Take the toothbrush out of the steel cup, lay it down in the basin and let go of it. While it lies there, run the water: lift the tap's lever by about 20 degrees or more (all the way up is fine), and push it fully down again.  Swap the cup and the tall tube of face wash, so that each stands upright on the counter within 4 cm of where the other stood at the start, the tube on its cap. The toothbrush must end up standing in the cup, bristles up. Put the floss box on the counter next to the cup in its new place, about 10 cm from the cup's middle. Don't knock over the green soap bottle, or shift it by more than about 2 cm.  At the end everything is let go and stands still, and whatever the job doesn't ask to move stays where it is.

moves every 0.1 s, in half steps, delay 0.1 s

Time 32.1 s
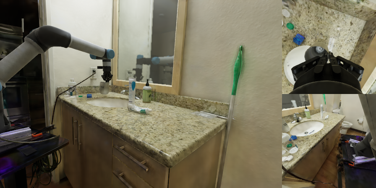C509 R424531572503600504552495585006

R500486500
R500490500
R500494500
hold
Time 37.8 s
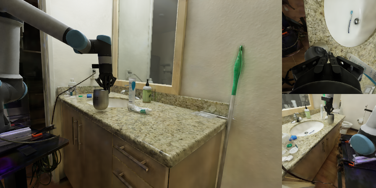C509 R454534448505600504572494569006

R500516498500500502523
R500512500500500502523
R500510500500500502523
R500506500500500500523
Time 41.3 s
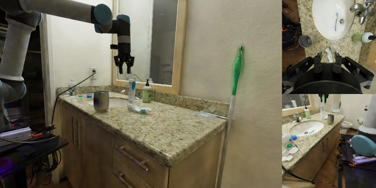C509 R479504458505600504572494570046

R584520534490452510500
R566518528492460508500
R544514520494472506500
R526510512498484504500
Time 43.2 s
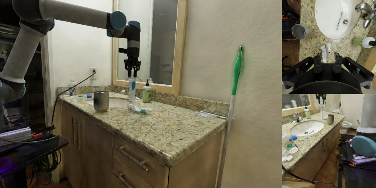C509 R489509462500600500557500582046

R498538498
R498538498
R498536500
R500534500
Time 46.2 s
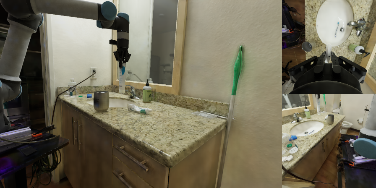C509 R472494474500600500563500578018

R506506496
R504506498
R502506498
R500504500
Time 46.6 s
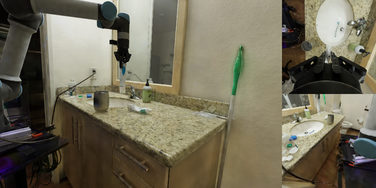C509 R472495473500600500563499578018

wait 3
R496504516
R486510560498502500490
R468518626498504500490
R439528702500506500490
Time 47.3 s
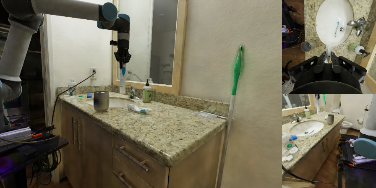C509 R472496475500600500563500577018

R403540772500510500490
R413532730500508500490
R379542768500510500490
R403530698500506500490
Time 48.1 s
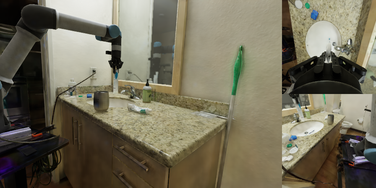C509 R450505527500600500568501573018

R339542691500508500490
R317546697500508500490
R347538657502506500490
R346536647502506500490
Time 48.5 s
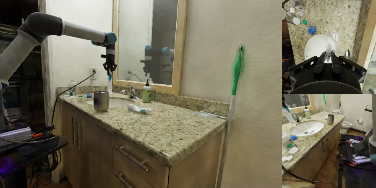C509 R433510549500600499570501571018

R376528612
R412518578
R442510550
R468504528
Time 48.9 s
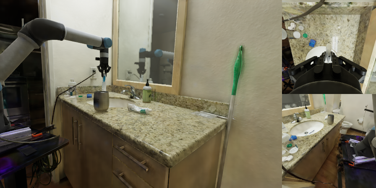C509 R417514564500600500572501569018

R482500516
R492498508
hold
R504498498
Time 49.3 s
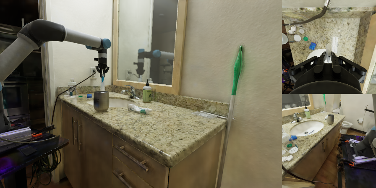C509 R414514567500600500572500569018

R506498496
R506500494
R506500494
R506500496
R504500496
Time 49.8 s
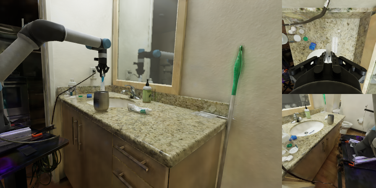C509 R414514567500600500572500569018

hold
hold
hold
hold
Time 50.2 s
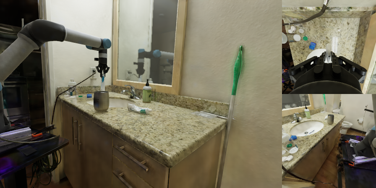C509 R415514566499600500572500569018

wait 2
R498504502
R496510502
R496516502
R496520502
R496520502
R498518502
R498512502500500500524
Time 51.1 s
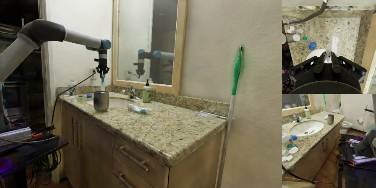C509 R414516566500600500572500569018

R498508502500500500524
R498506502498500500524
R498504502498500500524
R498504502498500500523
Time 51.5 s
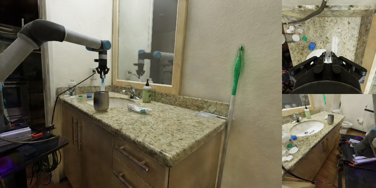C509 R414517566500600500572500569026

R498504502500500500509
R498496502
R500488502
R500444500
R498400500
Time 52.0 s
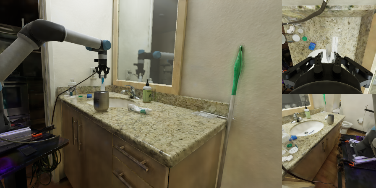C509 R414516566500600500572500569042

R474380478500508500506
R448372454500516500506
R422376432500522500513
R406376418500528500513
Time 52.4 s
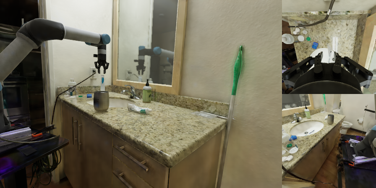C509 R412504565500600500574500567044

R396380408500530500516
R418410426500524500513
R416412424500524500510
R440438444500518500506
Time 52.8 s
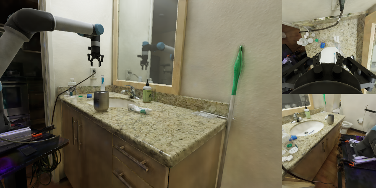C509 R401491555500600500581500558056

R458456460500512500500
R474474476500508500500
R486486486
R492492492
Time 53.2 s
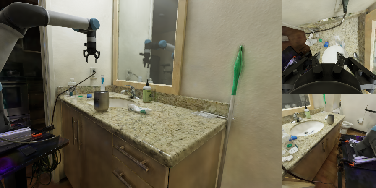C509 R395485550500600500585500553061

R496496494
R498496496
hold
hold
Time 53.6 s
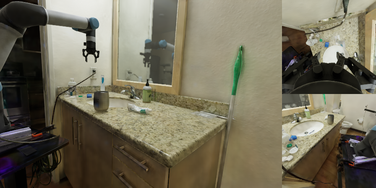C509 R394484549500600500585500553061

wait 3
R502516504
R506554510500504500500
R510610518500510500500
R510674520500516500500
R504730516500522500500
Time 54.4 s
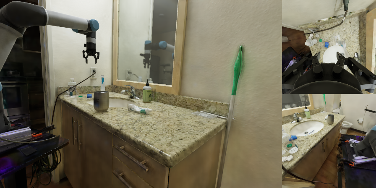C509 R395489550500600500586500552061

R496770504500526500500
R492720498500520500500
R482724484500520500500
R474714472500520500500
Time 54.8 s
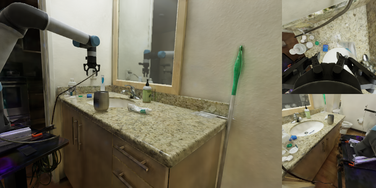C509 R395516551500600500590500543061

R470702464500518500500
R472666466500516500500
R480616474498512500500
R486572482498506500500
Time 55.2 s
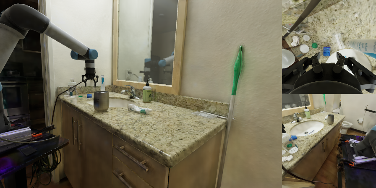C509 R392539548500600500593500537061

R492542490
R496524496
R498514498
R498510500
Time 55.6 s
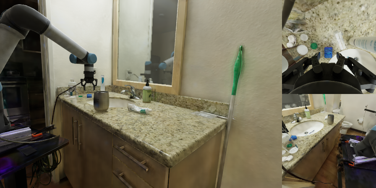C509 R391545546500600500594500535061

R498508500
R498504500
R500502500
hold
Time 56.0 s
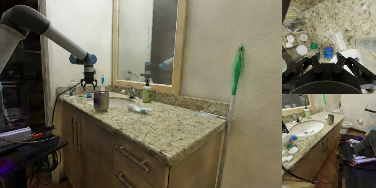C509 R391546546500600500594500535061

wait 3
R500510502500502500500
R500522502
R500534504500504500500
R500536504
R500538502
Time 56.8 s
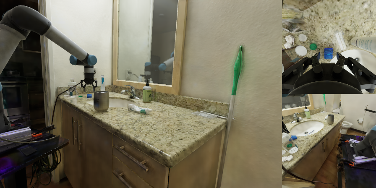C509 R391548546500600500594500534061

R500538502
R500534500
R500532500
R500526500
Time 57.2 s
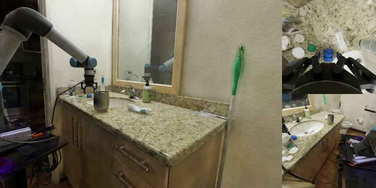C509 R391553546500600500594500533061

R500522500
R500514500500502500495
R500510500500502500495
R500506500500502500490
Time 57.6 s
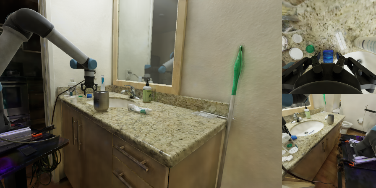C509 R391555546500600500594500533061

R498504500500502500490
R498504500500500500493
R498502500500500500495
hold
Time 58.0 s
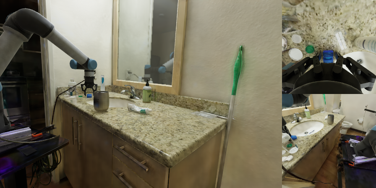C509 R391556546500600500595500532052

hold
R500500500500500500460
R500500500500500500460
R500500500500500500460
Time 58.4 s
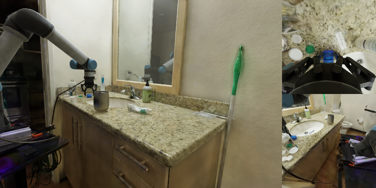C509 R391556546500600500595500532051

hold
R500500500500500500460
R500500500500500500463
R500494500500500500463
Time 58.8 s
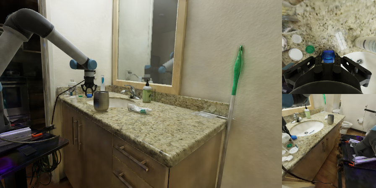C509 R391556547500600500595500532037

R500488500500500500463
R508456492
R514424484
R534404464
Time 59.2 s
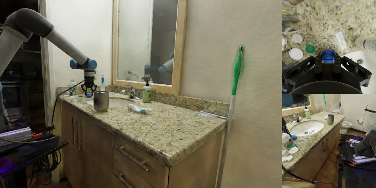C509 R391555546500600499595500533037

R552394444
R548414452
R538438462
R524462478
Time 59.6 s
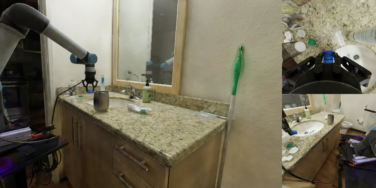C509 R395545541500600499595501533037

R514478488
R508486494
R504490496
R504492498
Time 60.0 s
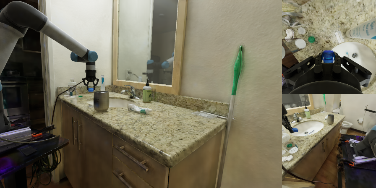C509 R397542539500600499595500533037

R502494498
R502496500
hold
hold
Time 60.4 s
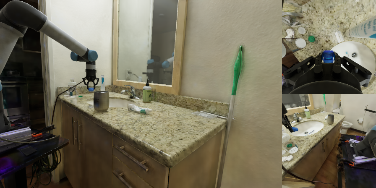C509 R397541539500600500595500532037

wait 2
R506502498500504500490
R528504486500514500490
R560508468500532500490
R600512444500554500490
R636518416500576500490
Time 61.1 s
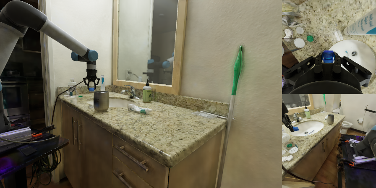C509 R400541537500600500596500527037

R668522387500596500490
R692526357500614500490
R709530331500628500490
R662524361500602500490
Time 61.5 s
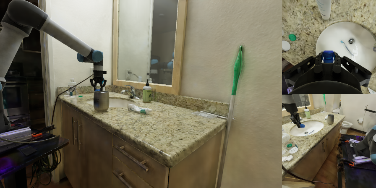C509 R419543525500600499600500491037

R665526343502608500490
R663526325502614500490
R671528299500628500490
R633522334500602500490
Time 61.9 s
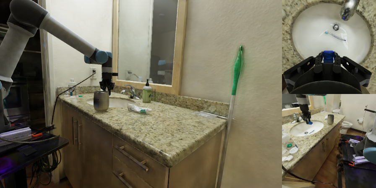C509 R441546506500600500585500447037

R629524322500606500490
R619524314500608500490
R615524302500612500490
R605524300500612500490
